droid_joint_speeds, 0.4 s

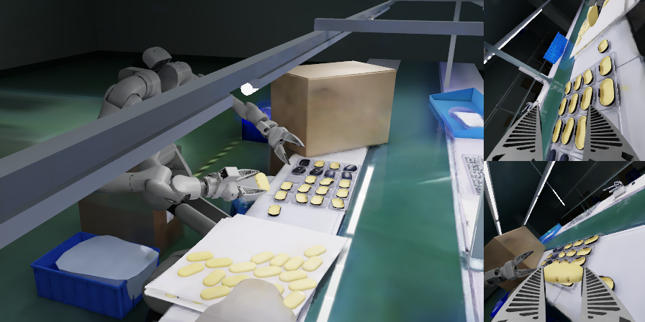R joints -108 -37 19 -119 67 -46 35, 462 -120 128, 55 82 -17, 57 -51 -64, 69. L joints 131 69 -22 -108 -2 -27 -10, 500 244 123, 73 -62 -27, -52 -26 -81, 87. Camera 971 -1660 803, -33 88 -34, 94 35 0

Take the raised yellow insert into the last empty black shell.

[0.62, -0.14, -0.45, 0.51, 0.17, -0.32, 0.29, 0.51, -0.68, -0.06, 0.53, 0.38, 0.68, -0.66, 0.31, 0.27]
